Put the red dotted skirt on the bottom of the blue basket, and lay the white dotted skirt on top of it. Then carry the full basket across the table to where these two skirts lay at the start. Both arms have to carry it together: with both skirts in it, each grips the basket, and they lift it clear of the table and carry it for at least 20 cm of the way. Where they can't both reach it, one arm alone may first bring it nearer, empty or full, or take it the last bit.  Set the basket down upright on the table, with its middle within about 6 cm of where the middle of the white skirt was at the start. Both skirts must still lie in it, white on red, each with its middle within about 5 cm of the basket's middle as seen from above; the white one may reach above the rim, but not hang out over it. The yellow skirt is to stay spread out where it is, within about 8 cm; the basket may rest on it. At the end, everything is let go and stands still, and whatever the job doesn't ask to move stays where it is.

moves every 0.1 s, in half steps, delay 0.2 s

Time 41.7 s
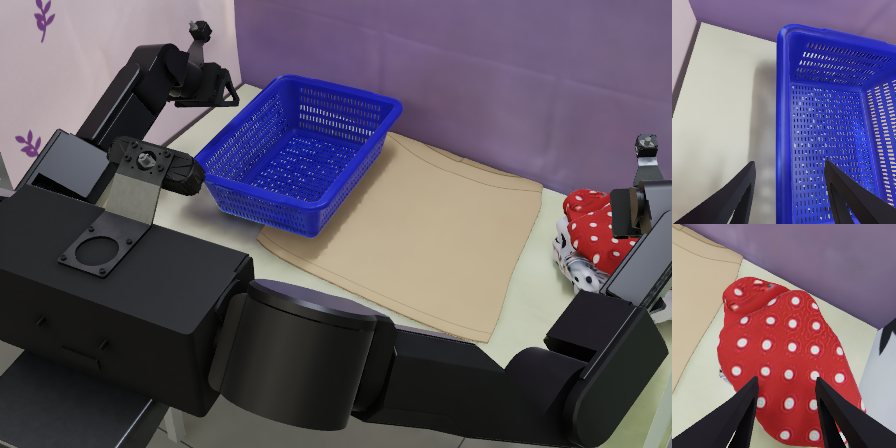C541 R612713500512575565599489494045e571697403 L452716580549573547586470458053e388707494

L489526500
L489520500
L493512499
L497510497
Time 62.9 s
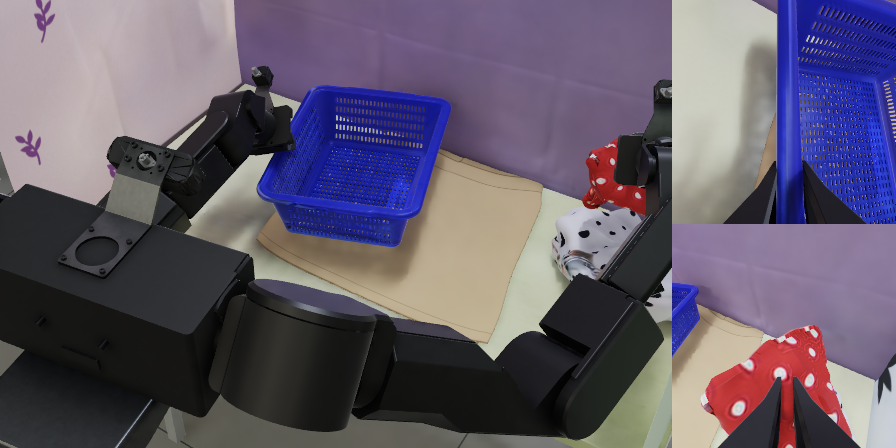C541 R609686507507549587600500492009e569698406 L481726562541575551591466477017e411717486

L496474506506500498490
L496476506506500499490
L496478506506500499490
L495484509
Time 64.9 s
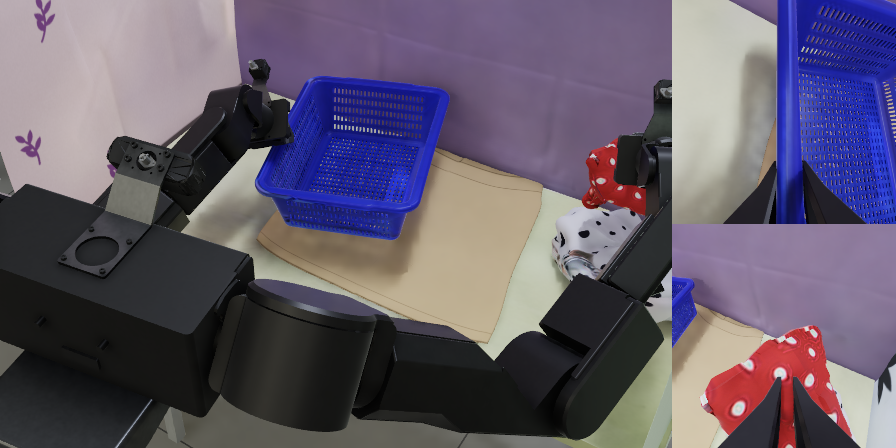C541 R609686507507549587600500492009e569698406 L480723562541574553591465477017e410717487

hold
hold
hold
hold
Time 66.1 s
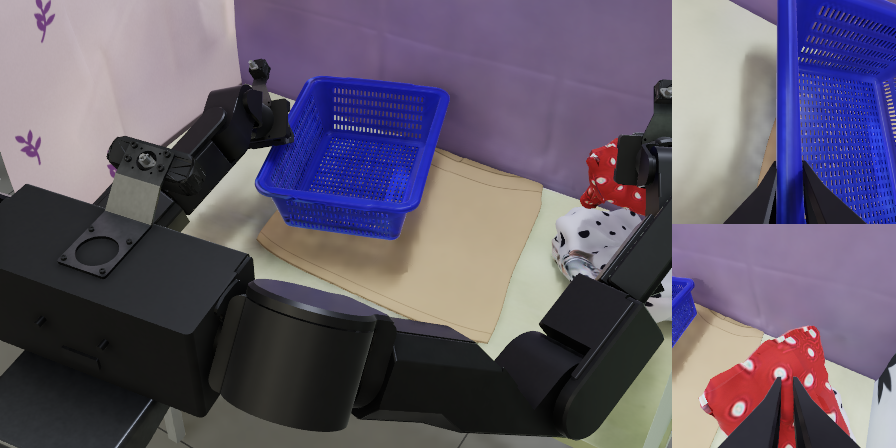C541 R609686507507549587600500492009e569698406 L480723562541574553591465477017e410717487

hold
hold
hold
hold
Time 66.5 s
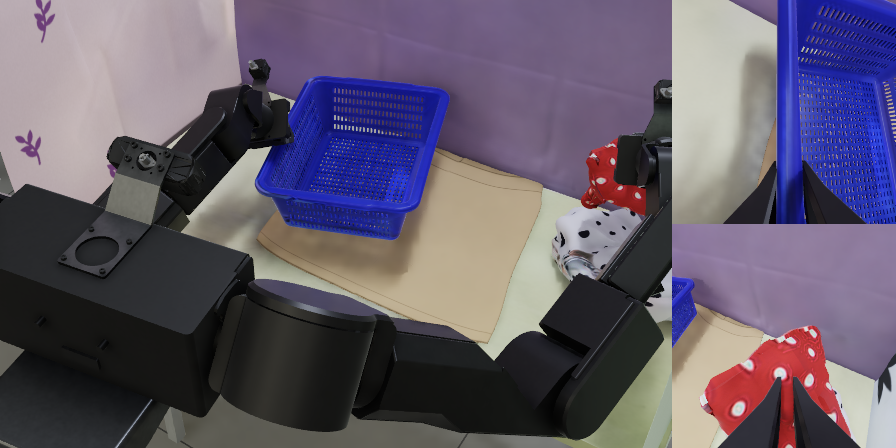C541 R609686507507549587600500492009e569698406 L480723562541574553591465477017e410717487

hold
hold
hold
hold
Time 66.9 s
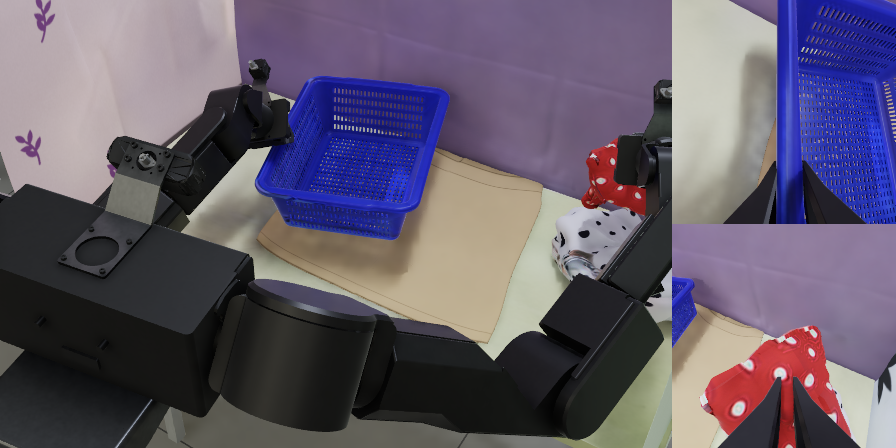C541 R609686507507549587600500492009e569698406 L480723562541574553591465477017e411717487

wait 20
L509502492500498500490
L519502483500496500490
L544502461499494498490
L563506444499492498490
L570508439
L567514438497498497490
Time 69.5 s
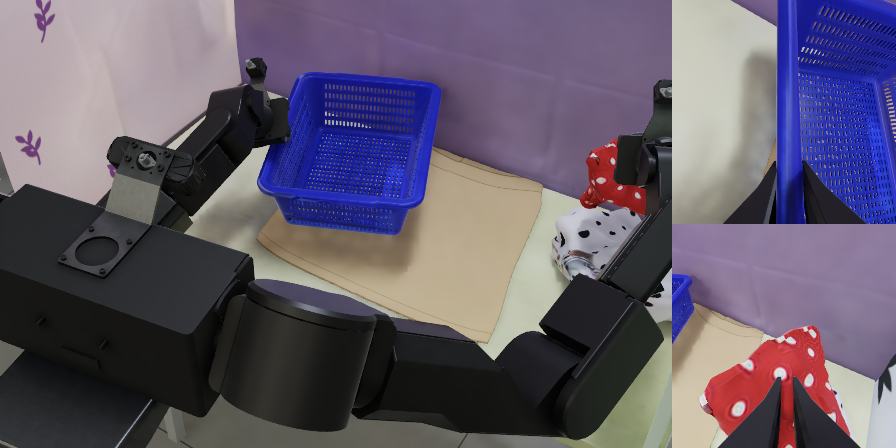C541 R608686507507549587600500492009e569698406 L480722562536573558593467484017e413717486

L555516441496490500490
L564516437495494498490
L574516433497498497490e548502479
L567520434496494500490e547500482
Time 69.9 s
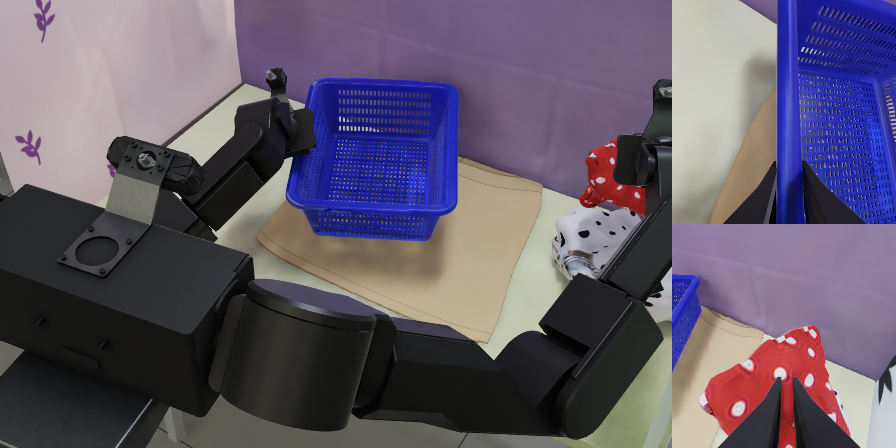C541 R608686507507549587600500492009e569698406 L488721555532573561594467490017e421718483

L555518446496496502490
L548532455496498502490
L530550469
L513564479493500505490e500510489
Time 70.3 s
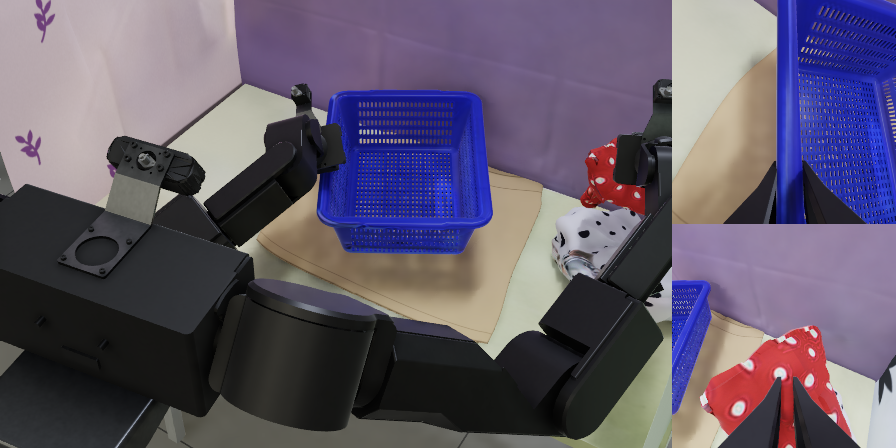C541 R608687507507549587600500492009e569698406 L500721544531572562594465494017e429718480

L507566480492500506490e492506497
L503542488497502508539
L494528496495500504539
L492524497495498504534
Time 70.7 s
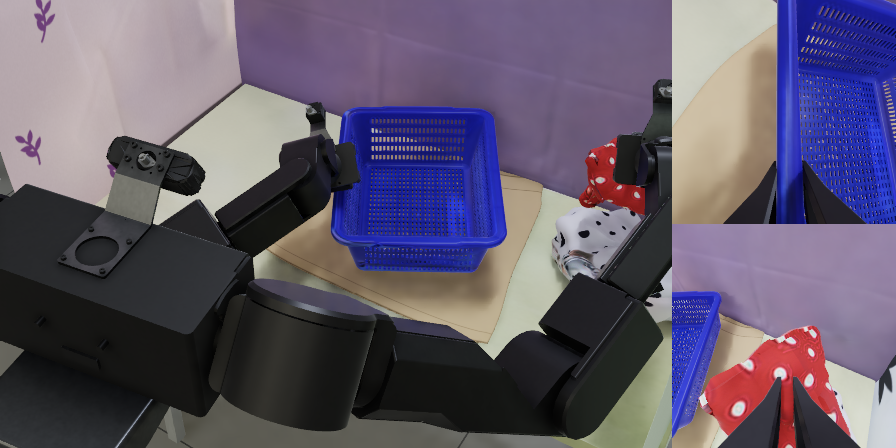C541 R608687507507549587600500492009e569698406 L504728540530573562594466494017e432719478

L494522496496500502513
L497520497
L496522495
L497518497
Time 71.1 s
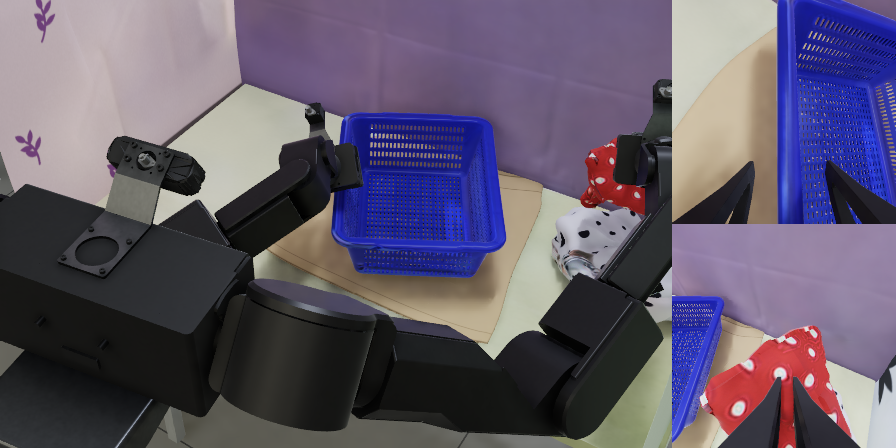C541 R608687507507549587600500492009e569698406 L504728541530572562594467494054e431719478

L497516497
R488500507 L497516497
R474500516 L497510499
R447498529501500502492 L495496498
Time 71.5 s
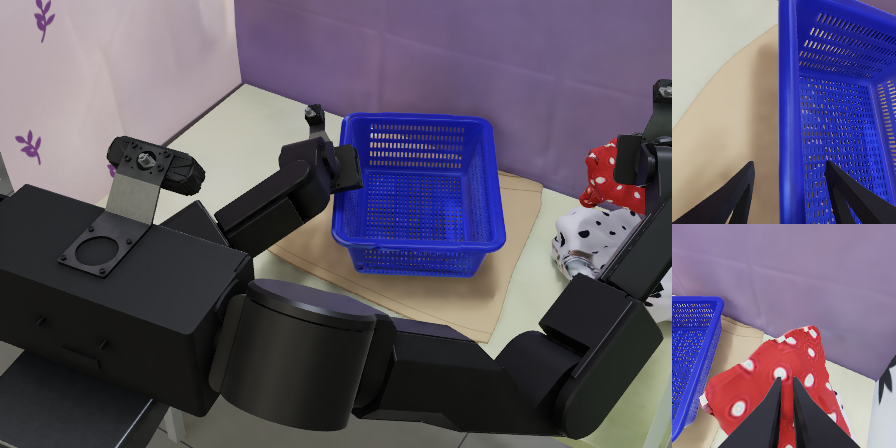C541 R608686507507549587600500492009e569699406 L504729540529573562594467494054e431719478

R421500545 L493486494
R412502549503494501491 L496478495e486484523
R415508545 L493454490e482476534
R419506544501498502491 L489432490506502499500
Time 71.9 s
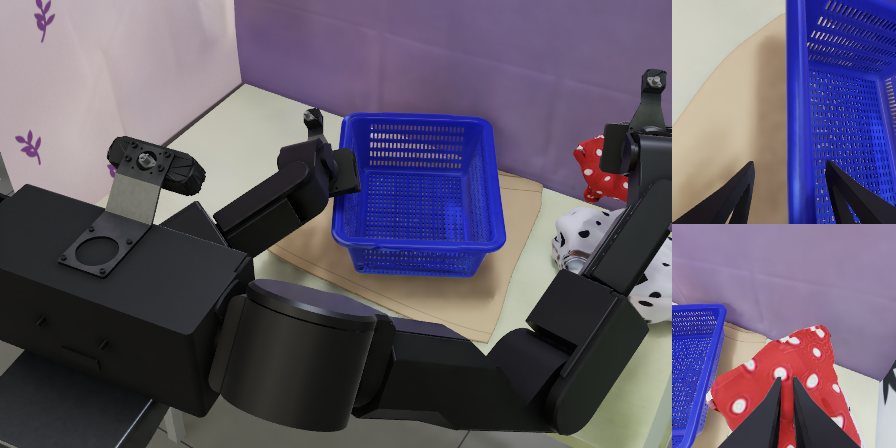C541 R603684510509549587599502488009e567701409 L502731539528575559595468496054e430719479

R413504546 L491414493510502498500
R406504549501496502491 L489426509514508498500
R409504546 L480442530520512500500
R411502545503496503492 L468454542518510501500
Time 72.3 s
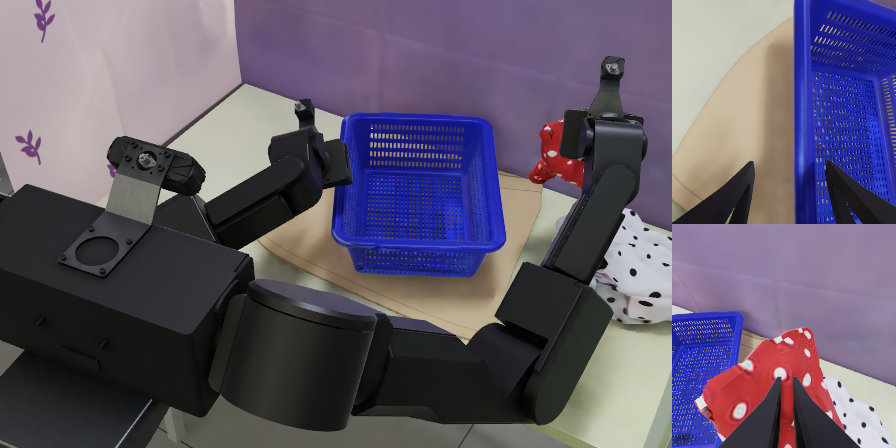C541 R591684518510549587599503487009e561705416 L499724537527576559595469496054e426715484

R411502545 L471464549516512502500
R411504545 L475468559520514500500
R410504543501496502491 L472474562518512501500
R410502543 L468480562517510504500
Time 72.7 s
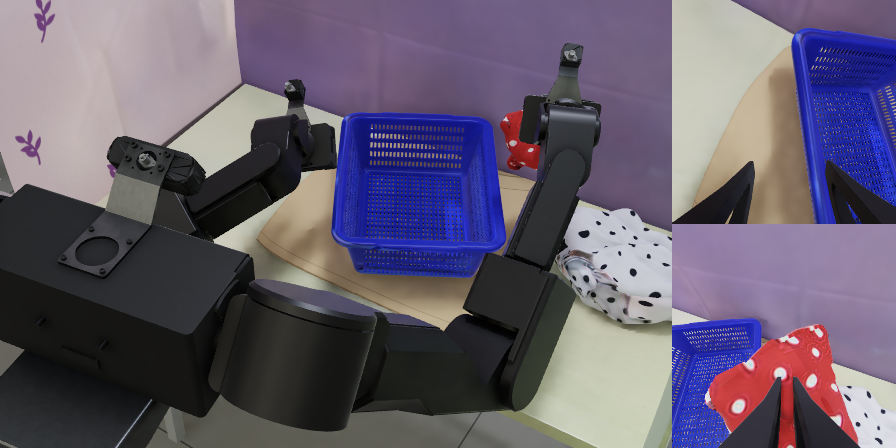C541 R579683525511548587599504485009e555708423 L493719545531570564595473484054e418713488

R408500544502496504491 L469480564517512504500
R410498543 L469484565517510504500
R411492545502496504491 L465484570518508505500
R411486545 L468488566516512506500
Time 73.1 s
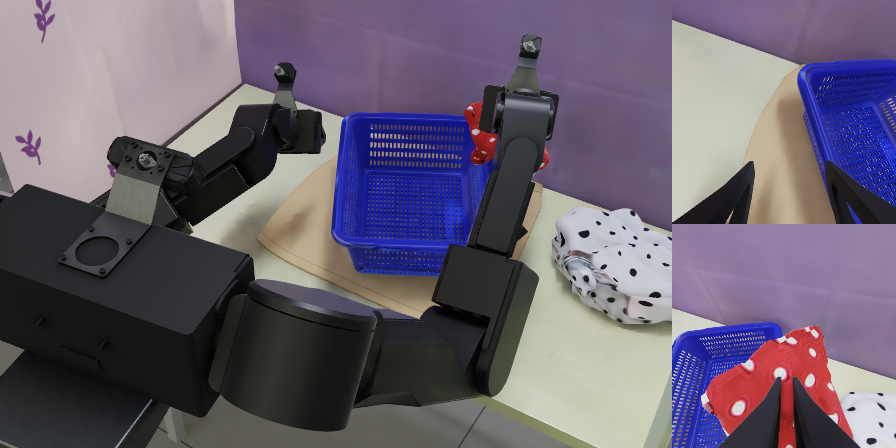C541 R566685532511549586599506484009e547709430 L488717556537563568593478471054e410712491

R411484545505496502492 L466486567518510505500
R409490546 L463486566518510505500
R410492543503498503491 L468488562518512505500
R412490544 L467488560518510505500
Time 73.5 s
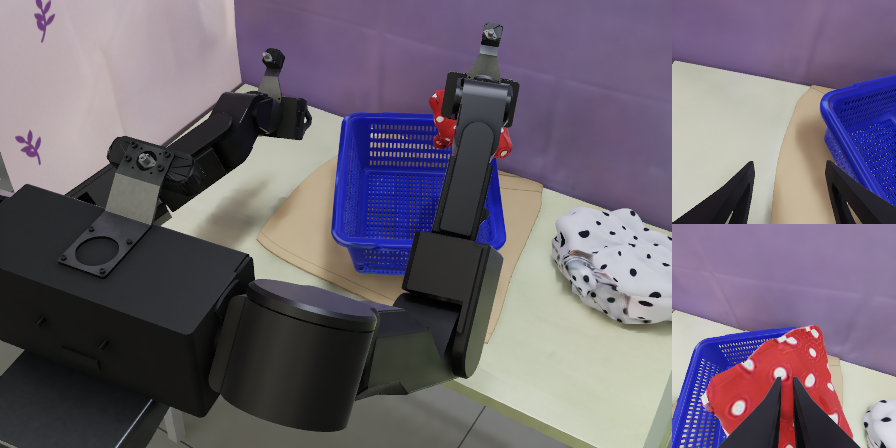C541 R553684539511549586598507483009e540710437 L483716568541556572590485459054e402709494

R411496545500496504491e462488538 L470488557517512508500
R413506546e466486537 L475488552518512507500
R417510545496496502491 L477488547518512505500
R434538535491496504492 L486496528509506505500
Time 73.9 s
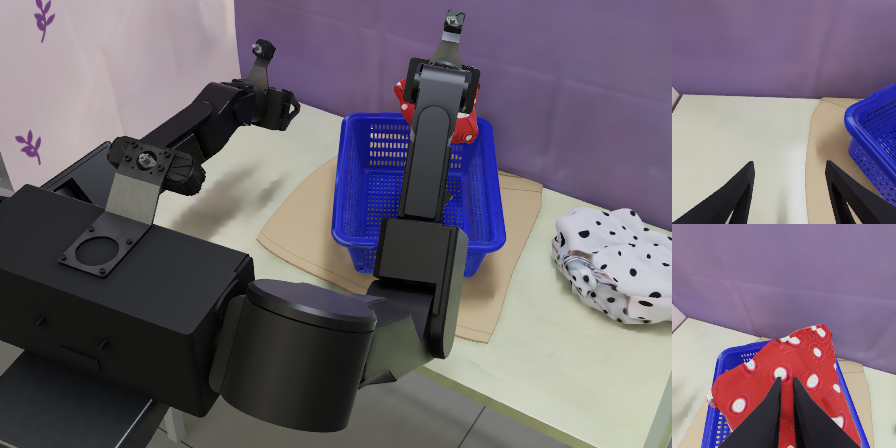C541 R540683547512549587598509482009e533709443 L478715579547549574586495449054e395705496

R450560526487496506491 L494496511
R469574518485500505491 L507490501
R473582514482498503491e495506498 L511486500
R472590510480496504491e500506496 L511486500
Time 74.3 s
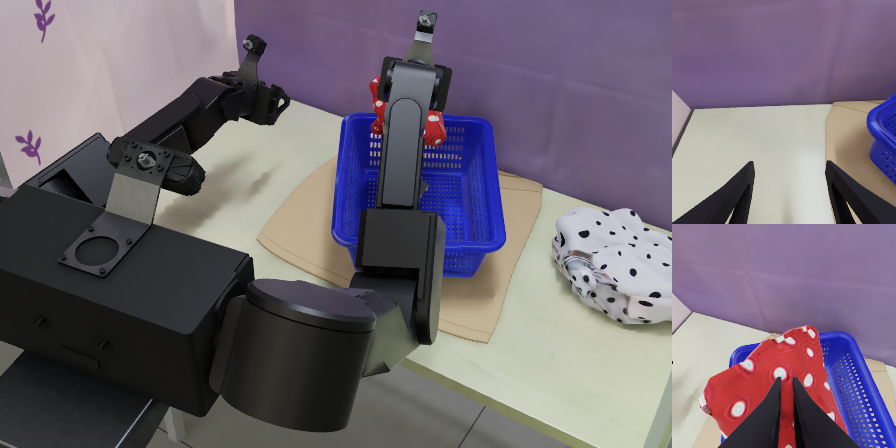C541 R532689552511554584598510481009e529707447 L474715583549546574584499446054e392703498

R483592505480496504491 L509486501
R497594499482500503491 L509488501
R498594494480502504492 L506494499
R495588493482500503491 L506498498
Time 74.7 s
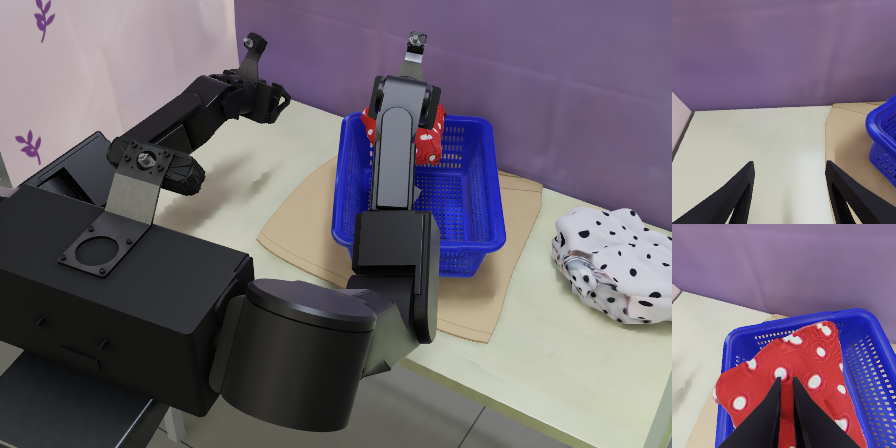C541 R529702554509562578598510481009e528708447 L474714584549546574584500445054e392702498

R492578475486500502492
R487572455490500502492e505538461
R486550462e509530466
R493544457495500498492
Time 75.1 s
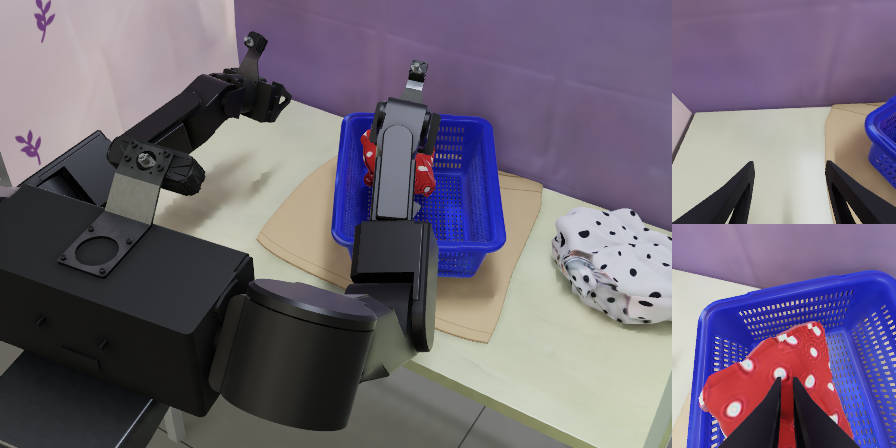C541 R529716552508569572597511479009e527710445 L474714584549546574584500445054e392702498

R489542450
R481552441497500499492
R485562439
R491536463
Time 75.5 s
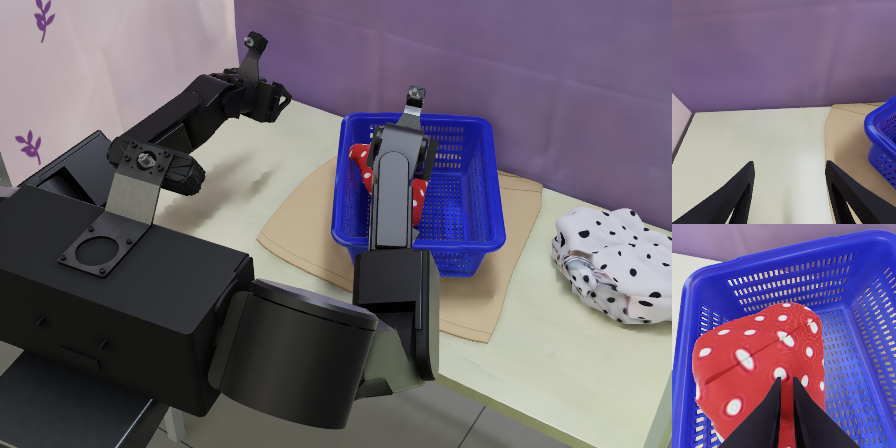C541 R528724544509571570597510477009e528717438 L474714584549546574584500445054e393702498

R500528485500500500492
R506532498
R506542499
R507540495494502501492
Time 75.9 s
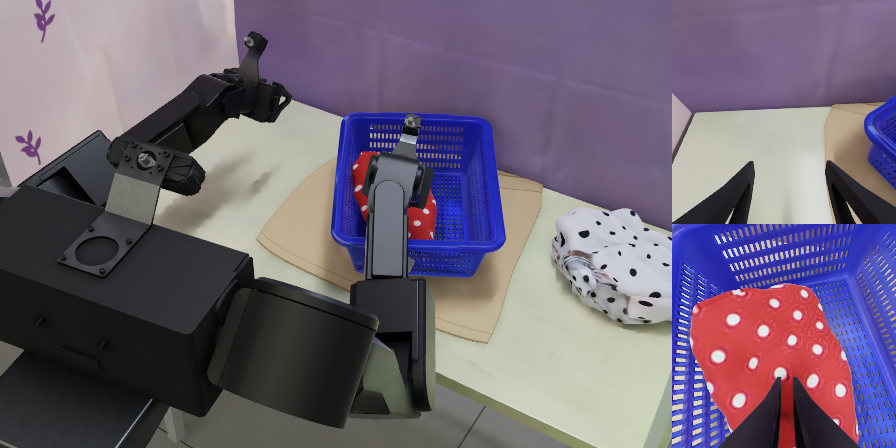C541 R527730538509571570597510477009e527722431 L474714584549546574584500445054e393702498

R507540495494502501492
R506536498
R506536498e509498496
R504532498e510498498
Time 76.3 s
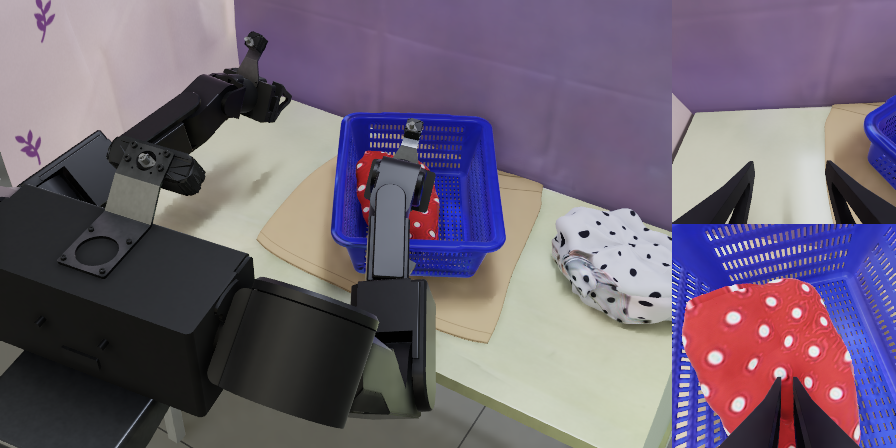C541 R528733539510571570597510477009e527722431 L474714584549546574584500445054e393702498

R508532499
R507528501
R505524502
R503516501
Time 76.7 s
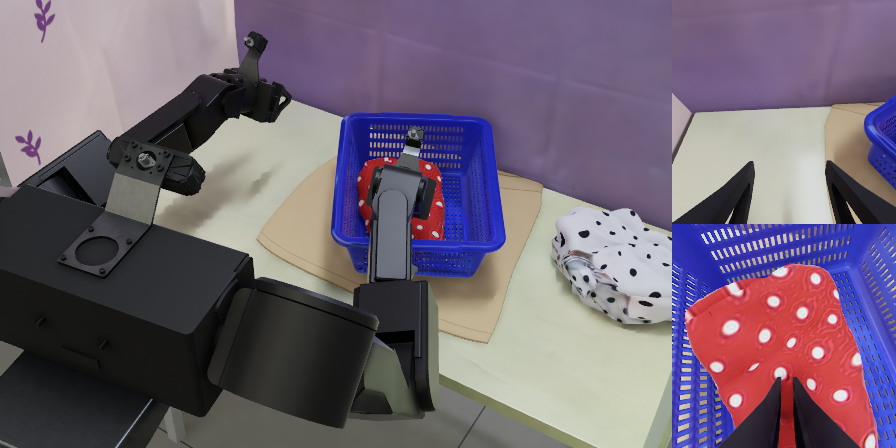C541 R529738540509572569597510476009e528722431 L474714584549546574584500445054e393702498

R502510499
R499508498
R499508498
R499506498
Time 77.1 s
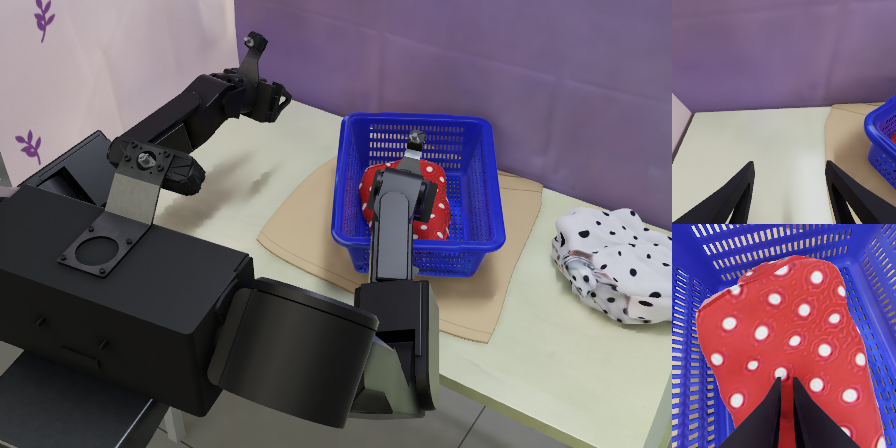C541 R530740540510572568597510476009e528722431 L474714584549546574584500445054e393702498

R499506498
R501504497
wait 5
R499502498500500500538
R500502500500500500538
R498500501500500500530
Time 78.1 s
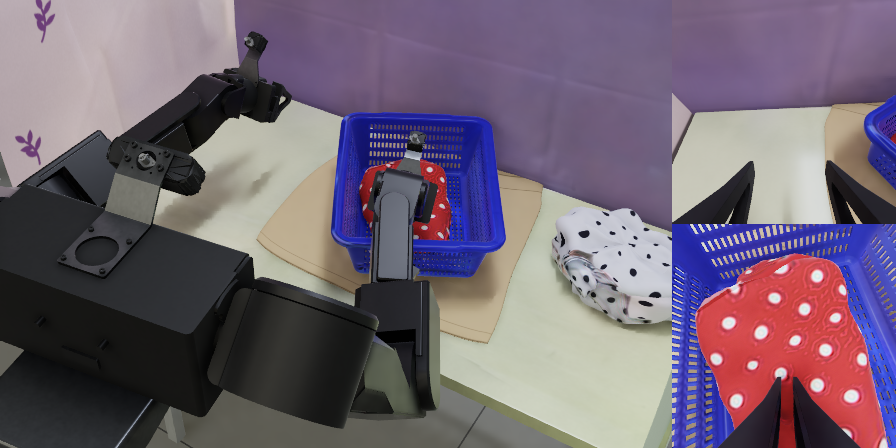C541 R530740540510573568597510476012e529722431 L474714584549546574584500445054e393702498

R498500501500500500510
hold
hold
hold
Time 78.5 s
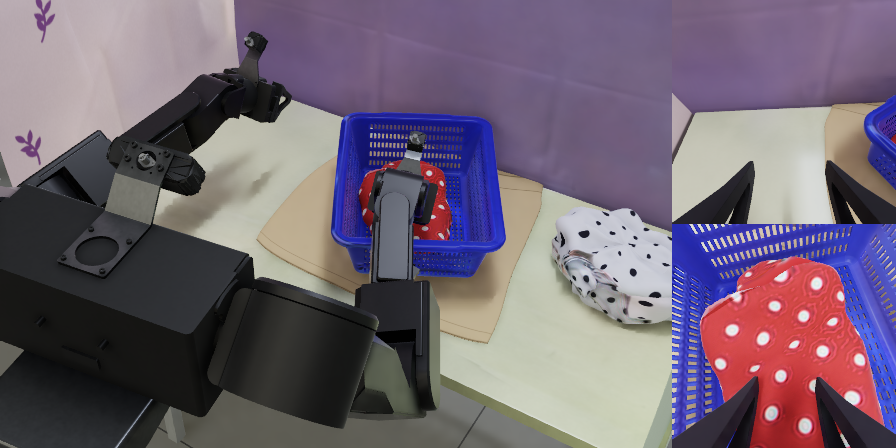C541 R530740540510573568597510476045e529722431 L474714584549546574584500445054e393702498

R500486500503498501500
R503472501506498499500
R511436500516500497500
R515406500522500495500
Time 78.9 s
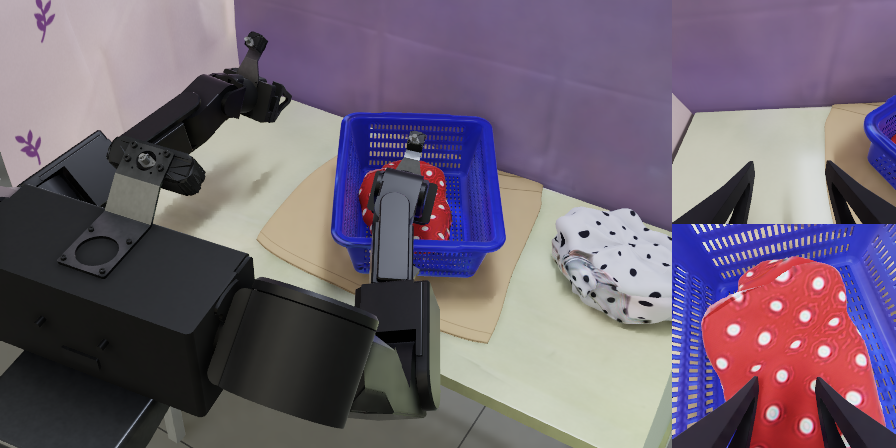C541 R530740540509572569597510477045e529722431 L474714584549546574584500445054e393702498

R526388495526498495500
R540386492526500495500
R564410481519504494500
R573436477515504494500
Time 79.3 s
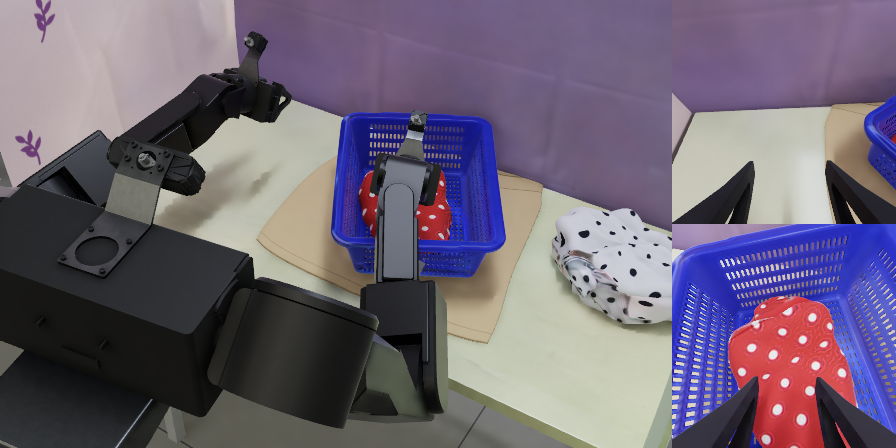C541 R531725540509563577598510480045e532721429 L474714584549546574584500445054e393702498

R571460474509504496500
R576478469505506496500
R575486468503506497500
R574492468500508496500
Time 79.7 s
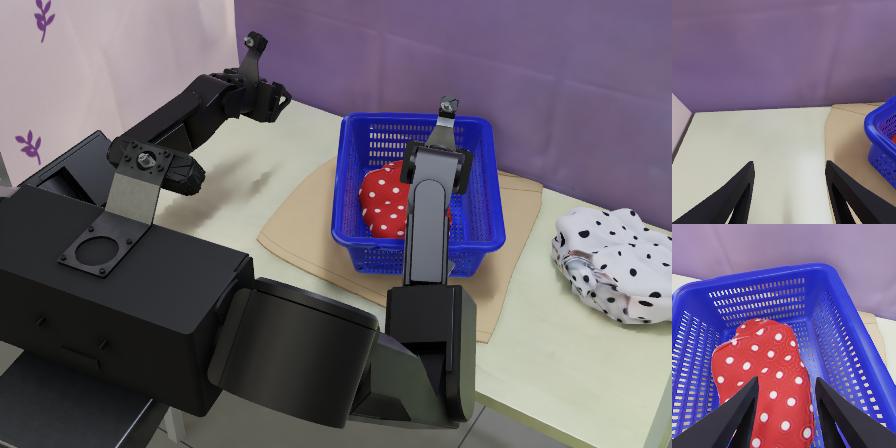C541 R543716536513557581598507480045e539719425 L474714584549546574584500445054e393702498

R576496465500508496500
R573500467
R576502463499506498500
R580504463498506496500
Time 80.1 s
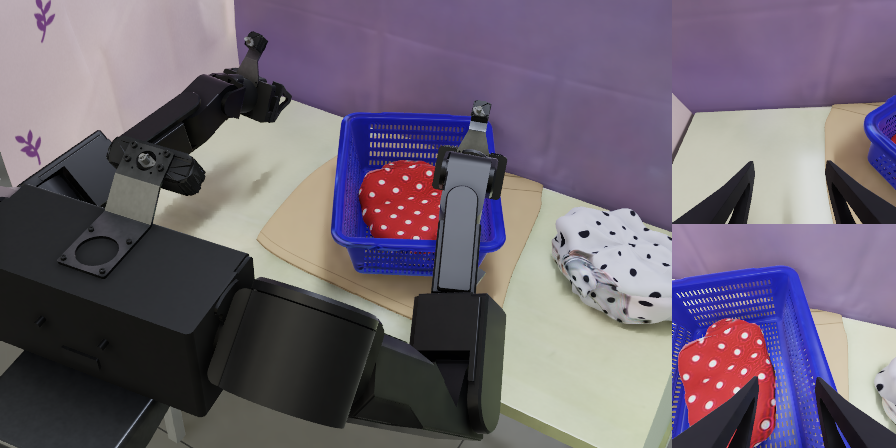C541 R556715531516557580597504477045e546718420 L474714584549546574584500445054e393702498

R576506465497502499500
R578512464496504500500
R584512462496504500500
R580512463494502501500
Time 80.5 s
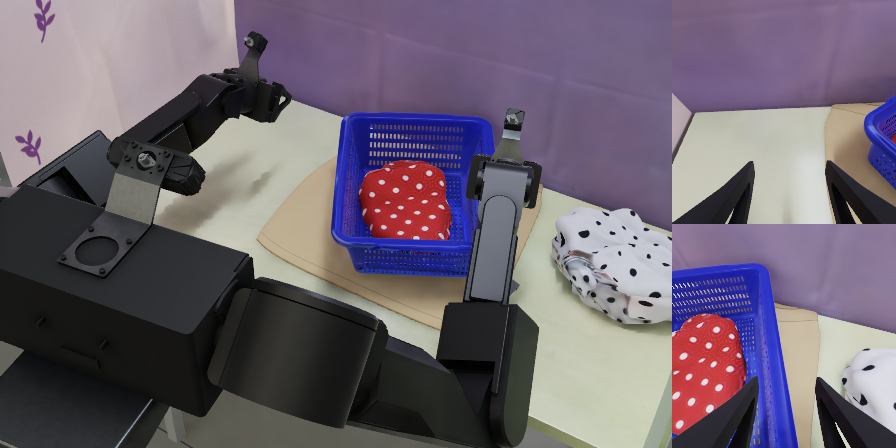C541 R569714525518557580597501478045e552715414 L474714584549546574584500445054e393702498

R581512465494502501500
R581508465494500501500
R582506467494498501500
R584498468494500502500
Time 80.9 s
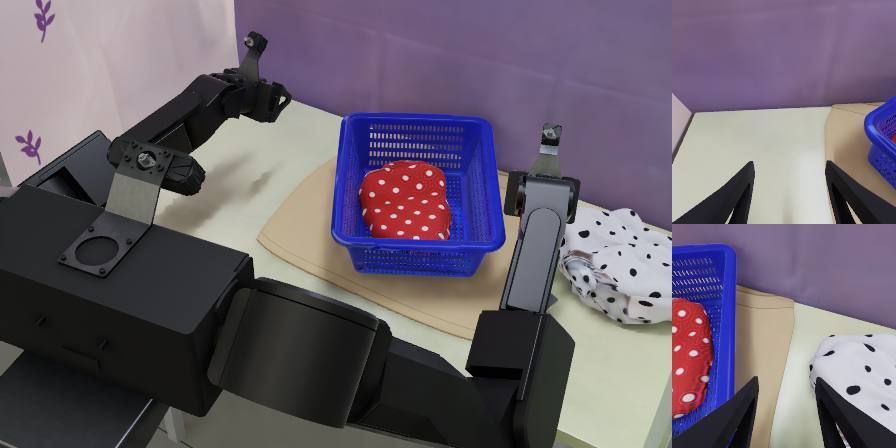C541 R580717519517561578598500479045e558712408 L474714584549546574584500445054e393702498

R586500467494500502500
R582502469494498502500
R578504469494500502500
R556500478e513482499
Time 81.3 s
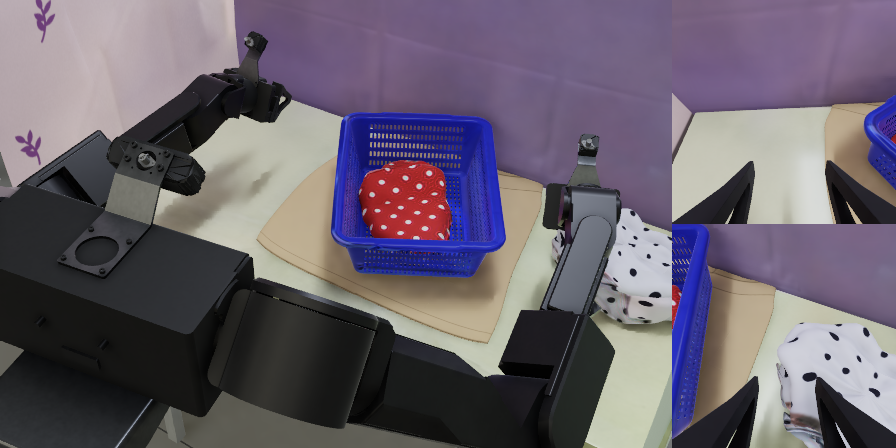C541 R594720513512565575599499485045e565706404 L474714584549546574584500445054e393702498

R543500484497502503500
R535500489497498503500
R542496486
R541496484498502501500
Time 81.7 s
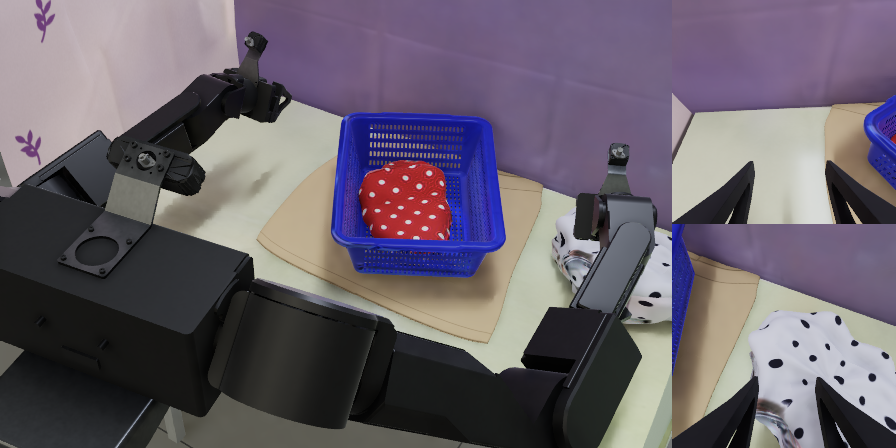C541 R603721509510568573599500487045e569701402 L474714584549546574584500445054e393702498

R529500487
R521498493
R517498495498498501500
R519498494
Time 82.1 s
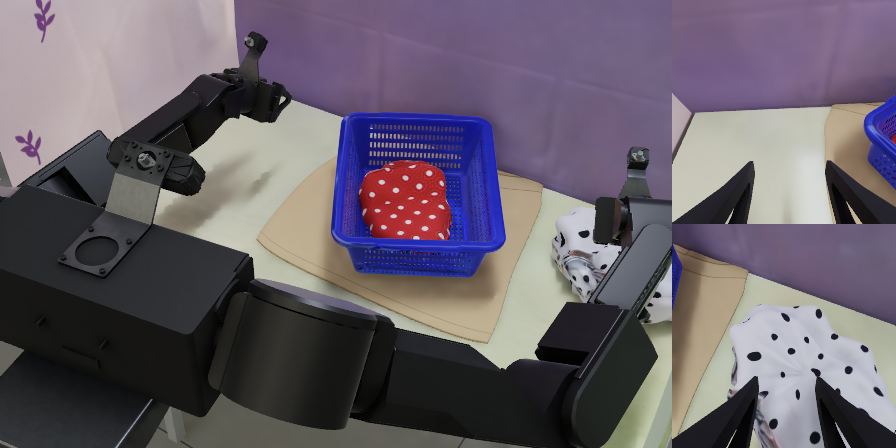C541 R609721506509569572599500487045e571698402 L474714584549546574584500445054e393702498

R522496495
R518498492
R511500495
R508496499
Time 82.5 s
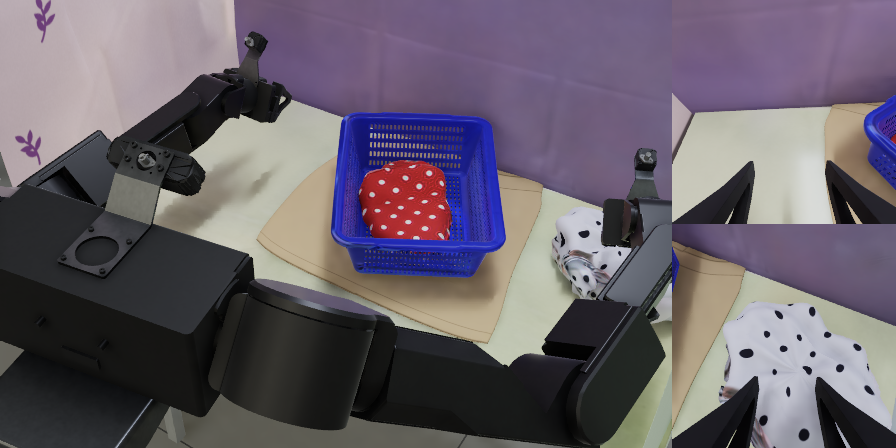C541 R611722505508570571599500488045e572696403 L474714584549546574584500445054e393702498

R505494502
R503494501
R503494501
R503494501
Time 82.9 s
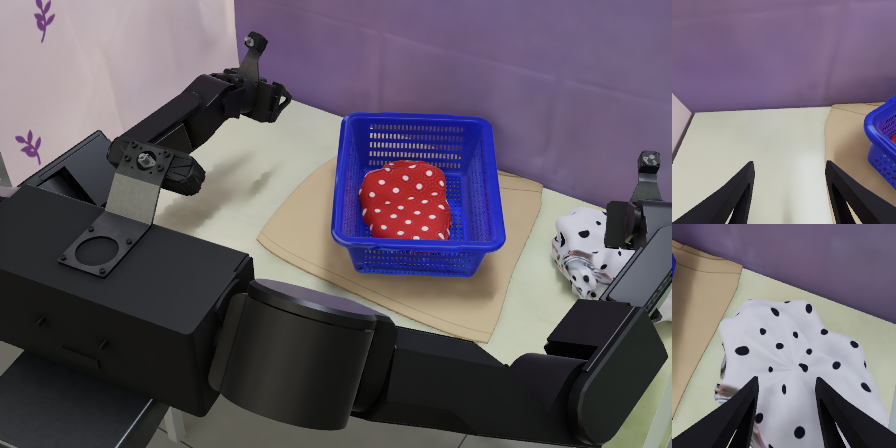C541 R612722505508570571599500488045e572696403 L474714584549546574584500445054e393702498

R503494501
R503494501
hold
hold
hold
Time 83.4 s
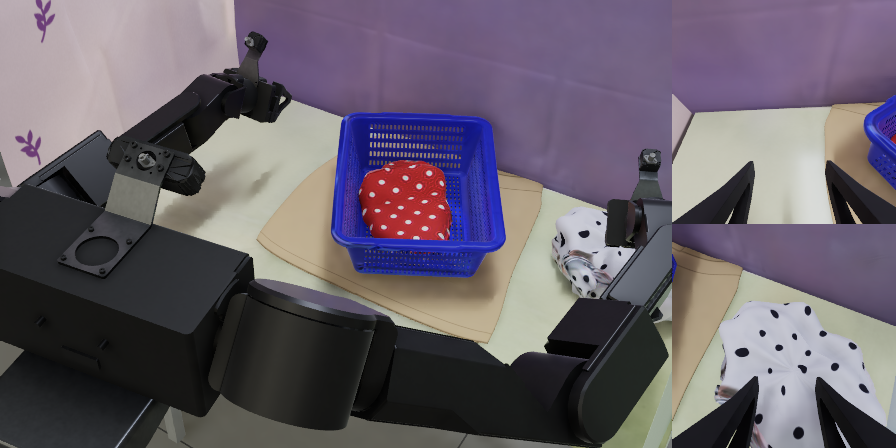C541 R612721505509570571599500488045e572696403 L474714584549546574584500445054e393702498

hold
R499508503496498502500
R500516504494498501500
R500538511487500501500
R496560515480500504500
R488570518481500506500
